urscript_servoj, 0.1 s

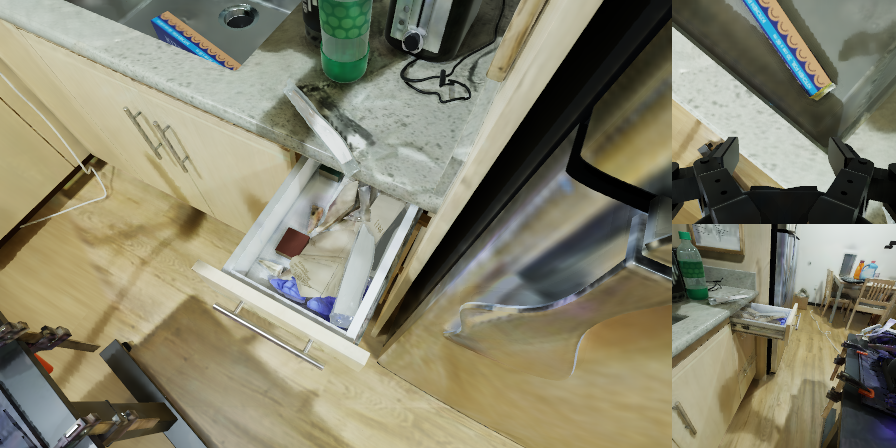R joints -174 -48 51 -94 -83 -45, 761 244 286, 1 12 -99, 78 -62 -7, 72. Camera 457 -361 640, 34 29 -89, 64 -77 0
servoj([-3.0363, -0.8334, 0.8824, -1.6394, -1.4548, -0.7914])
rq_move(39)

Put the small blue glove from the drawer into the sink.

servoj([-3.0378, -0.8476, 0.8911, -1.6306, -1.4662, -0.7661])
rq_move(38)
